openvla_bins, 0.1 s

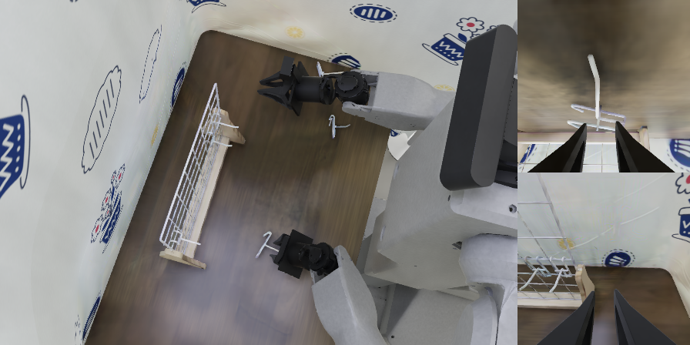R 12 -195 1250, -90 -10 42, 24 -93 28, 20. L 43 197 1381, -53 1 85, -35 91 -23, 29. Camera 1431, 0 -25 -97

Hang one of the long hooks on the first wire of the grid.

128 128 128 128 128 128 56 128 128 128 128 128 128 85
